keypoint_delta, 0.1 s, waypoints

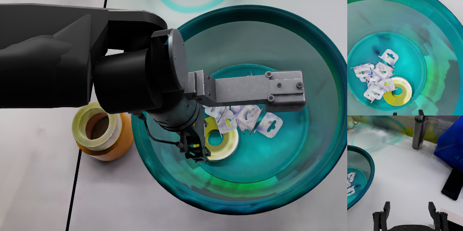R 251 473 167, -22 59 78, 96 -1 29, 70. L -131 610 177, 0 100 1, 3 1 -100, 40. Camera 724, -27 91 32, 96 28 0

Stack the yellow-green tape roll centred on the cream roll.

L501507501502501496502501505
